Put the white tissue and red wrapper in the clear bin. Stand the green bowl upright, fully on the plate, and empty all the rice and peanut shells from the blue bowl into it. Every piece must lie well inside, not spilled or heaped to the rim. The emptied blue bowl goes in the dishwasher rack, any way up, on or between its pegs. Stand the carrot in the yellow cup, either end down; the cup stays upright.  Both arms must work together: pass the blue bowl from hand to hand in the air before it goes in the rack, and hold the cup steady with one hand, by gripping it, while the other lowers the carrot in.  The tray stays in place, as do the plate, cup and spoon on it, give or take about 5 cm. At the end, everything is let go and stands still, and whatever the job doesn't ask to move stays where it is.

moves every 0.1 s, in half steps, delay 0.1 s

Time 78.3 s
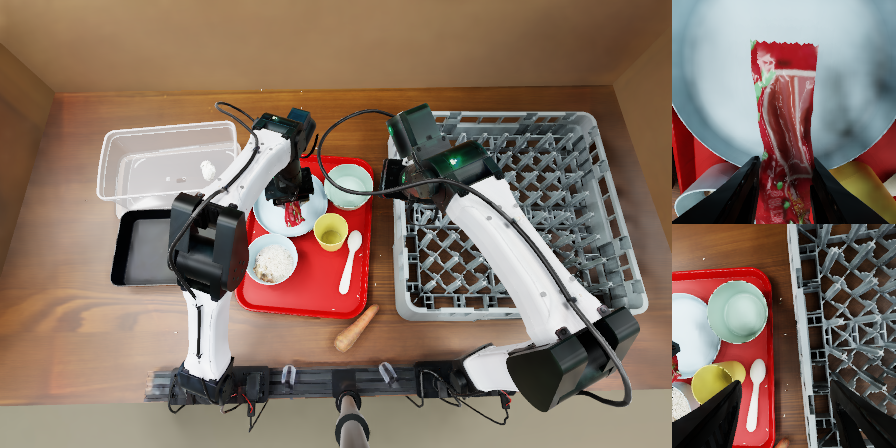C569 R530662335497591541598510485058 L474695341499599490598503518034

R462618546504600512486 L408364550525476494500
R471604539506590508484 L379374552525470494500
R478588534508580507490 L368378550526470495500
R485554531512562506492 L361390547528470497500
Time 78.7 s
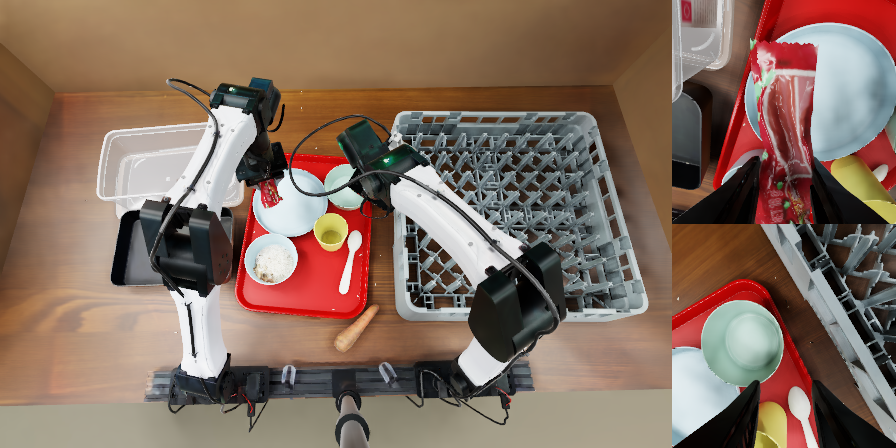C569 R520681342509592539582515445034 L460681347501600494594501533034

R490528530515550504500 L359402544526470498500
R499506523514532502500 L355424542528470501500
R503498518510520500500 L354446545531470502500
R508496511508512497500 L351472540541470505500
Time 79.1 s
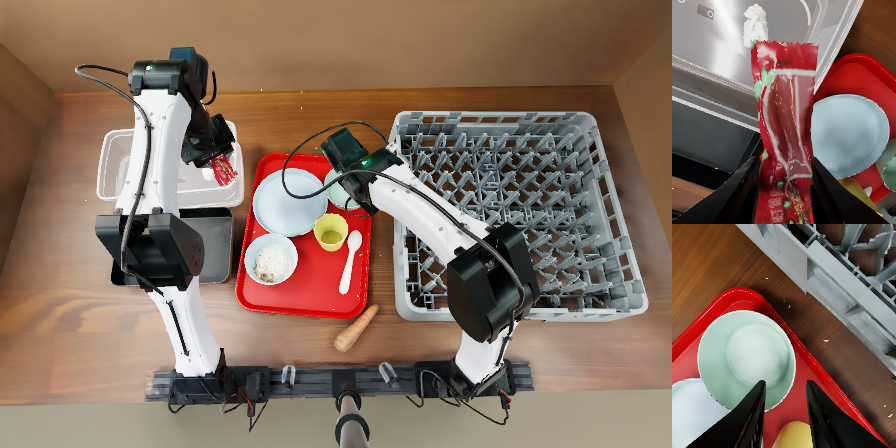C569 R517687345514591539569520430029 L436668354502600506586495551034

R507496510506510495500 L349478541552468509500
R509498508505508496500 L363494516524470505500
R506498508504506495500 L376492504497474500500
R506498505504504495500 L401522518488480497500
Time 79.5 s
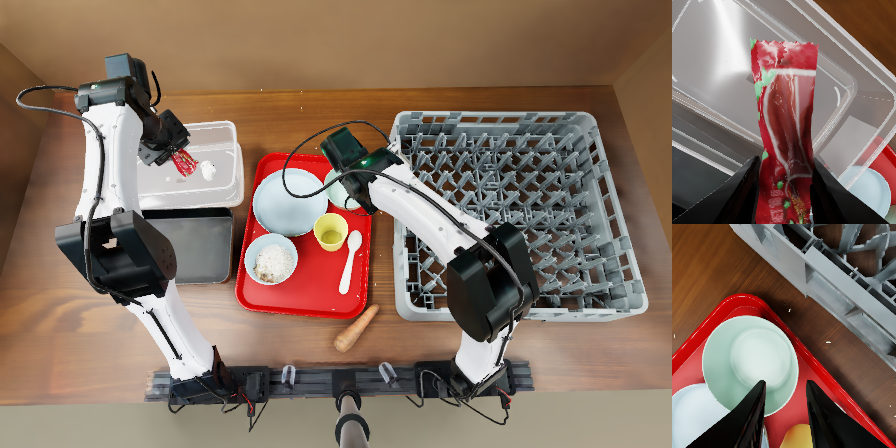C569 R518687346515590540566521428029 L411671361497597522575488565034

R505500504 L419568532486484495500
L452608523489490495500
L471616519
L485602506
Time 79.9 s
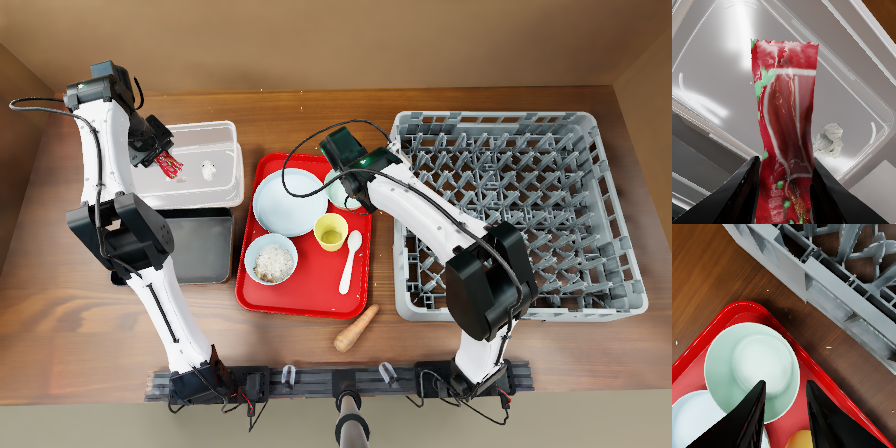C569 R519687347517589542565521427029 L400687366497599514569492572034

L490590493
L488552497
L488534497
L488514497
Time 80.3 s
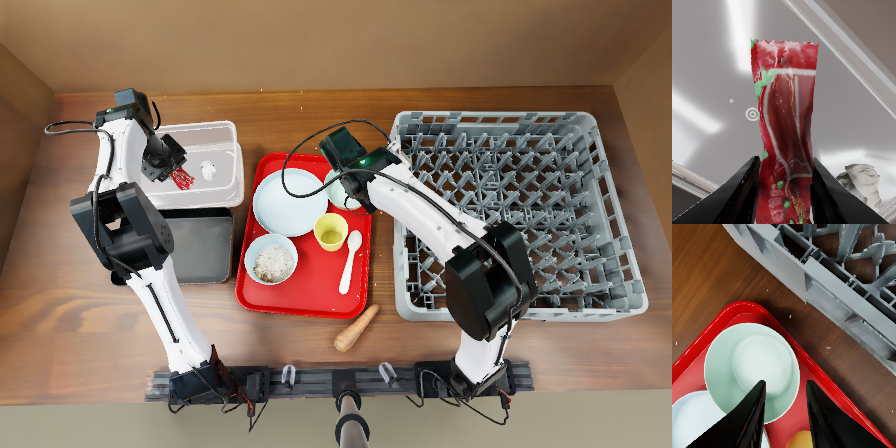C569 R519687347518589542565521427029 L400703366497599513569492572034

L488502497
L488496497
L486496498
L486496498
L486496498501498502524
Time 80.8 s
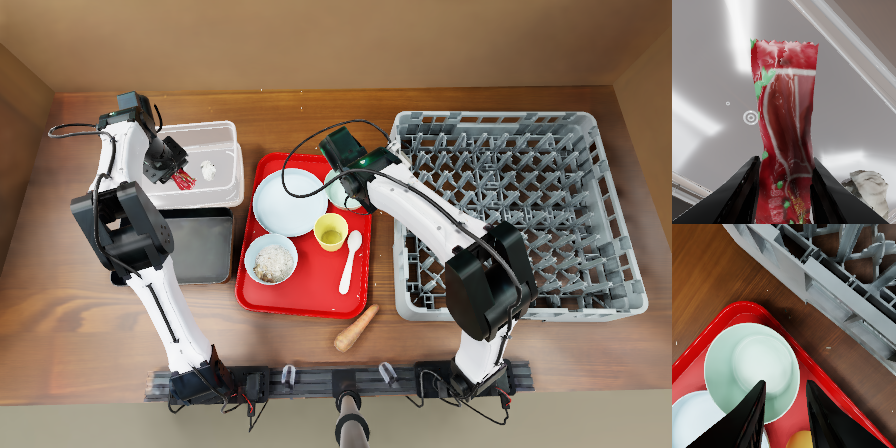C569 R519687347518589542565521427029 L400705366497599514569492572034

L489496498501498502524
L494496499501500502512
L498496501
hold
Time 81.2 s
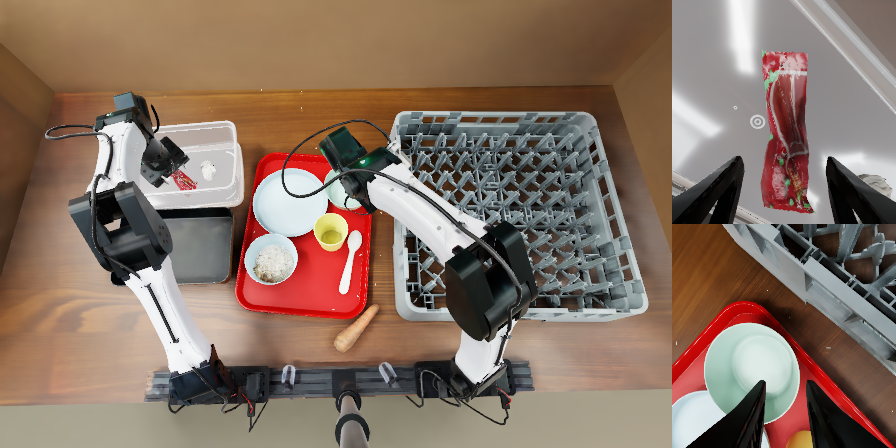C569 R519687347518589542565521427029 L398705366497599514568492573057

L500496500
L500496500
L500496500
L500496500
L501496502
L500494500
L500494500
L500494500
L500494503
L500494503
L500492503
L500492503
L500494503
L500494503
L500494503
L500494503
L500494503
L500494503
L500494503
L500494503
L500494503
L500494503
L500494503
L500494503
L500494503
L500494503
R500518497 L498484501
R500536497 L500474500
